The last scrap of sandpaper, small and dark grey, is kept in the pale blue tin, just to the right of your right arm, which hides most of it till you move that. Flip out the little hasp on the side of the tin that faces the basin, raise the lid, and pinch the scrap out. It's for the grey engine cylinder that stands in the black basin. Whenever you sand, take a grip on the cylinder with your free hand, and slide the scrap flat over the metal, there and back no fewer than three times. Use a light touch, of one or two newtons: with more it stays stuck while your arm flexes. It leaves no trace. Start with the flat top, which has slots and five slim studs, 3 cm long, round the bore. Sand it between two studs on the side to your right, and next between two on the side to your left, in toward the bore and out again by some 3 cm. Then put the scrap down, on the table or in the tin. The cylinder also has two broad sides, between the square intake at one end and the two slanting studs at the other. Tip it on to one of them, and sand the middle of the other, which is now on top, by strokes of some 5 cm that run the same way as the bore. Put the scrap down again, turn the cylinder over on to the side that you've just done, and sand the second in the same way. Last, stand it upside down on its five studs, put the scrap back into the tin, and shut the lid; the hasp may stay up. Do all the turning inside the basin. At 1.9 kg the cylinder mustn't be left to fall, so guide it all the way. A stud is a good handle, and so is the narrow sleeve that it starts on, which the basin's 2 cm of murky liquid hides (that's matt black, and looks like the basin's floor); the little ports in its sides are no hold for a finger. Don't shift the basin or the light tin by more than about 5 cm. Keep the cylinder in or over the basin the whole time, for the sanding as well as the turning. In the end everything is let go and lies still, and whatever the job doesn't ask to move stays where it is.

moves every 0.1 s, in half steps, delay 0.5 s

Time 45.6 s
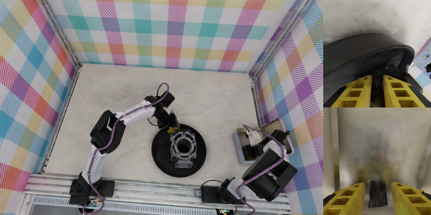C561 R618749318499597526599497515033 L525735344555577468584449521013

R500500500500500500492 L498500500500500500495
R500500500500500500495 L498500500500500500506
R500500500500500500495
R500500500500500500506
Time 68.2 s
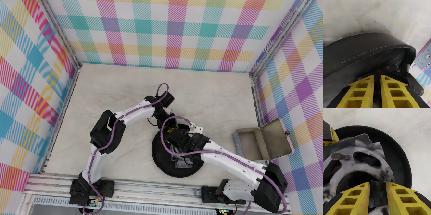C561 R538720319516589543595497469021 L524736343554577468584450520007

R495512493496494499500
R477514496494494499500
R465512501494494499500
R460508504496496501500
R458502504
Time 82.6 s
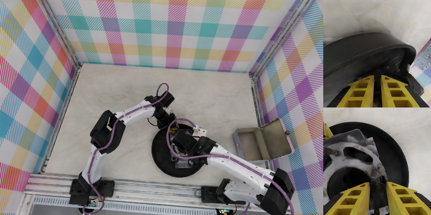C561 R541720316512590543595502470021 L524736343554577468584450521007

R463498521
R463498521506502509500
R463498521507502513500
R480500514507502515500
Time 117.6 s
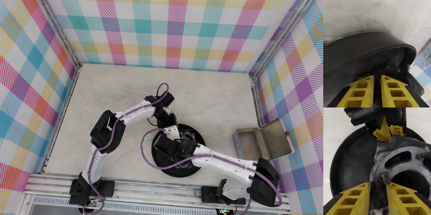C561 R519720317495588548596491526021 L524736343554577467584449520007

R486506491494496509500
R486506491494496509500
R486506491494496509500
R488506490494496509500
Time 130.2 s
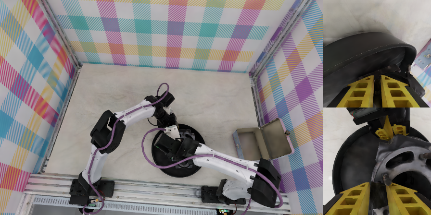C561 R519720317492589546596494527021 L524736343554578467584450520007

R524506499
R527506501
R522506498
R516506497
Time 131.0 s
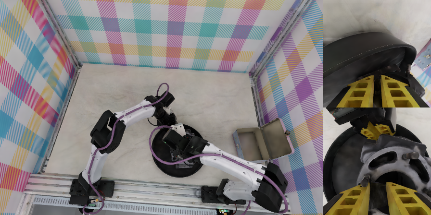C561 R525720319492589545596495527021 L524736343554578467584450520007

R507504495
R501504496
R497504496
R498502498
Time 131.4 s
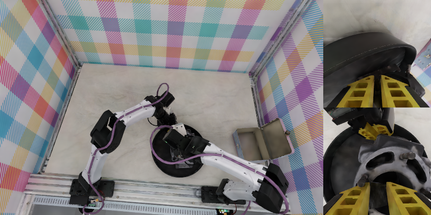C561 R526720319492589545596495527021 L524736343554578467584450520007

R497502496
hold
hold
hold
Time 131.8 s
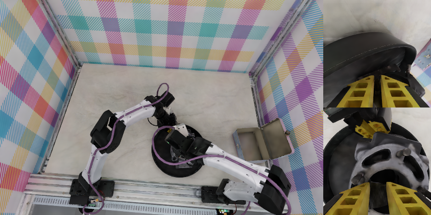C561 R527721319491589545596495527021 L524736343554578467584450520007

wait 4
R507496495497500496500 L500500500500500500520
R516492489495500493500 L500500500500500500520
R520476488494500491500 L494498503502500502512
R520458490496502489500 L489498508507500503500
R512434498499502494500 L482486512507502503500
R505418505 L473476518507502503500
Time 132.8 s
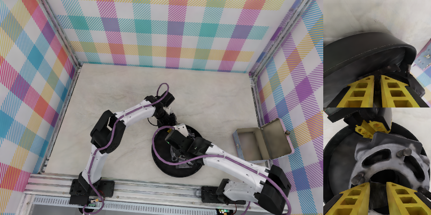C561 R527721319491589545596496527021 L524736343554577467584450521010

R498418511506502501500 L462456524507502503500
R494422513509502502500 L450440526507502503500
R489446508506492501500 L449442530519512492500
R484466503502482500500 L450448526531524482500
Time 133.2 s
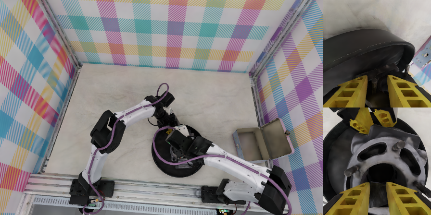C561 R528719317492591541596495528021 L525735343555576466583449522026

R509484525500488498500 L455452519537528479500
R532488549500498498500 L457458510539528478500
R551486572502508498500 L460464512539528478500
R539486564506506499500 L466472513535522481500
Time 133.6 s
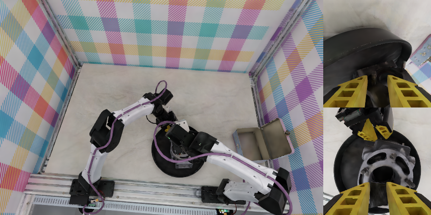C561 R526708318488589543596499528021 L522732344555575464583450524026

R529484568508506500500 L467472519537522481500
R527484576509508502500 L463472519539520480500
R536484591509512502500 L459468520542522477500
R528484582509510502500 L463468519539518480500
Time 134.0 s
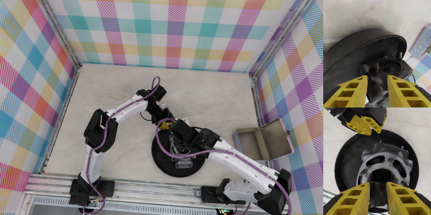C561 R528707321487590541595500530021 L517727346559573465580441512026

R520490584511508502500 L465468519541518480500
R518496590511508502500 L465470517543520479500
R524500603511510502500 L460472516543520479500
R518498592511508502500 L465472517541518482500
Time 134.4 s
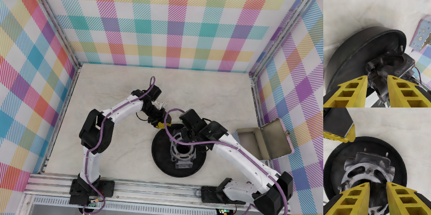C561 R536707329489590542597501524021 L513726346562571466576434501026

R519508586511506502500 L462472515541518482500
R521518586511506502500 L462474514543518481500
R530530592510508500500 L457474510545518479500
R526528581508506498500 L463476511543516481500
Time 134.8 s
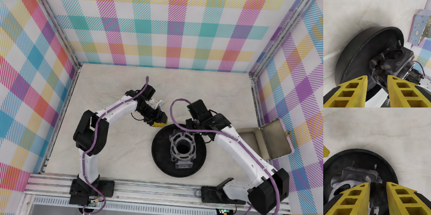C561 R542708339491590543599502517021 L509724347566568468569429489026

R528538572508504498500 L465474511546516483500
R533546567506504499500 L465474511548516483500
R544560569504508497500 L459476510548518483500
R539560556501506496500 L463476511544514483500
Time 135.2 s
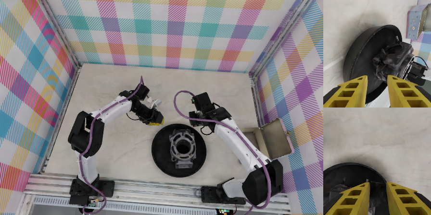C561 R546712350492589545599503511021 L505723348569566471562425477026

R540564549501506496500 L465478509544514485500
R544564548502504498500 L464480503546516485500
R555570552502506498500 L462478501550516484500
R548564546501506496500 L464480505546514485500
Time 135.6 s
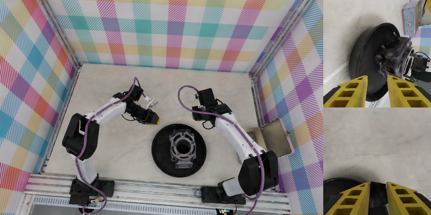C561 R551717358493588547600504507021 L500721347573563474554424465026

R546568528497506496500 L466480505546512487500
R548570517493506495500 L466482505548514487500
R559580509489510496500 L462482501550514486500
R552572506489510496500 L466482503546512487500
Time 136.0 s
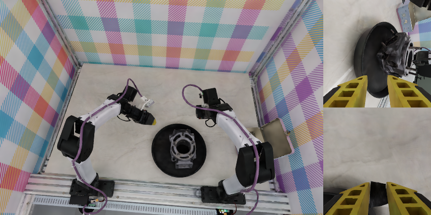C561 R558725364495588547600504503021 L496720347576561478546425453026

R542562504491508496500 L461482499552514486500
R534552506493506495500 L456482494560516484500
R524554508495504497500 L449484490568516483500
R519562504495502497500 L447484488574518482500
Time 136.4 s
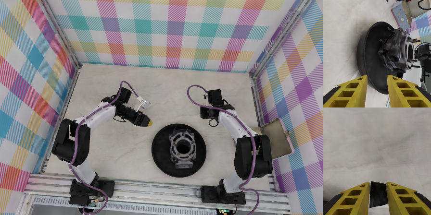C561 R565734367497589545600504498021 L492719347579558482539429442026

R513560504495500497500 L451484487578518481500
R509552506 L455486486578518483500
R510536510 L456488482579516485500
R510528508 L458488482581516486500
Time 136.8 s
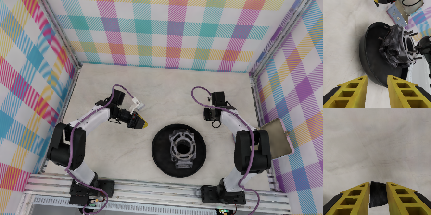C561 R571741367500591542600503494021 L487718345583555487531436429026

R511524506 L460490481579514489500
R511526502 L464492483576512491500
R511526502495502497500 L471494487564510494500
R510526500495502495500 L477496488551506498500
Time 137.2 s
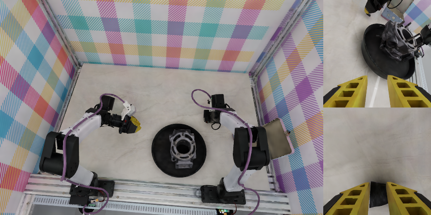C561 R572746366500591541600503493021 L479717342587549495520455413026

R510522500495502497500 L480500492539504501500
R508510500 L480502490531500502500
R506504501 L480504490527498501500
R506504501 L479506488525498501500
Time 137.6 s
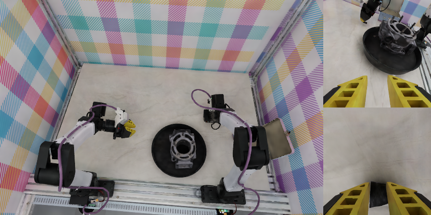C561 R572747367500591542600503494021 L474717338591542503513479403026

R506504501 L479506488523498504500
R506504501 L484504493521498504500
R506504501 L487504494519498504500
R506502501 L489504496517498503500
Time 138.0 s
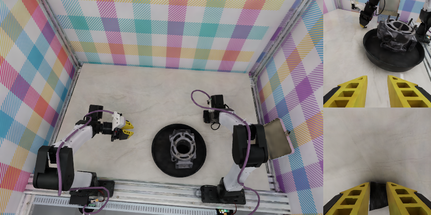C561 R572749367500591540600503494021 L472716336592540507511491401026

R506502501 L489504498515498503500
R506502501 L492502500515498505500
R506502501 L492502500515498505500
R506502501 L492502500513498504500
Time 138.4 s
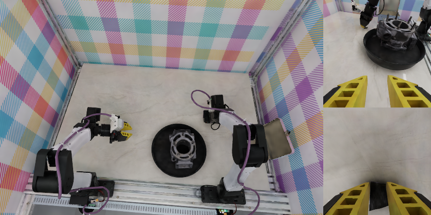C561 R572749367500591540600503494021 L470717335592539509512494401026

R506502501 L492504502509498504500
R506502501 L496506503505498505500
R504502501 L498506502
R506502501 L498506502
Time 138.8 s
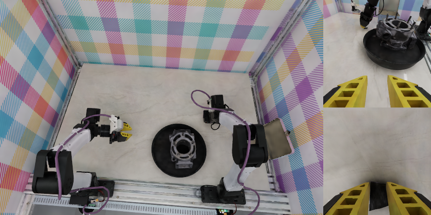C561 R572749367500591540600503494021 L470717334592538510512496401026

R506502501 L498506500
R506502501 L500506500
R506502501
R506502501
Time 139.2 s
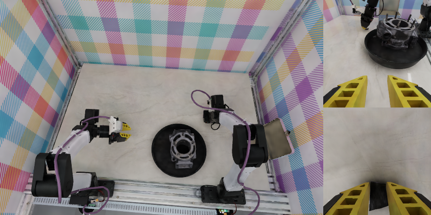C561 R572749367500591540600503494021 L469717334592538512512502401026

R506502501
R506502501
R506502501
R506502501500500498518
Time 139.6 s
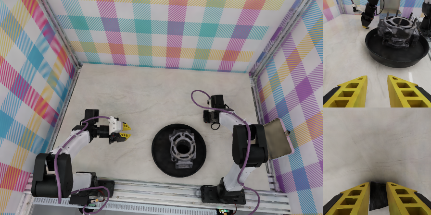C561 R572749367500591540600503494021 L469717334591539513513502401026

R506502501500500498518
R504500499500500498511
R496496499
R494496499
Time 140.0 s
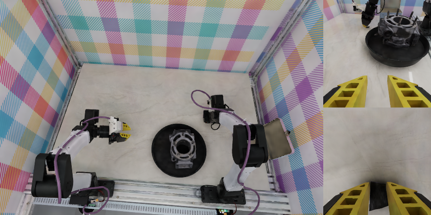C561 R572749367500591540600503494021 L469717334591540513513503401026

R493496497
R493496495
R493498493498498500500
R495498483492500500500
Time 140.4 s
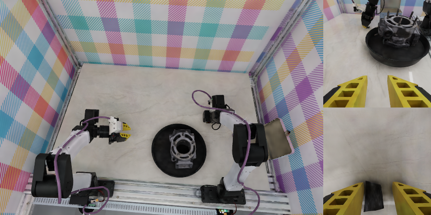C561 R574750367501592540600502493037 L469717334591540513513503401026

R497498472487500498500
R496478468484500499500
R497460464484500499500
R495422487494500501500
R493386516511500502500
R500398502506512501500
R509428472494524499500
R478436447483530497500
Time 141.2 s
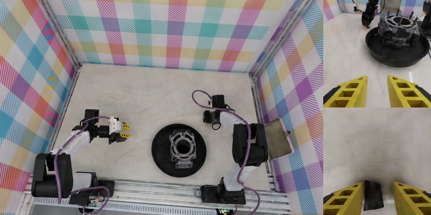C561 R574750366501593537600501493037 L469717334591540513513502401026

R440426440479534496500
R409394451489534494500
R403376454497536493500
R417382439500542490500
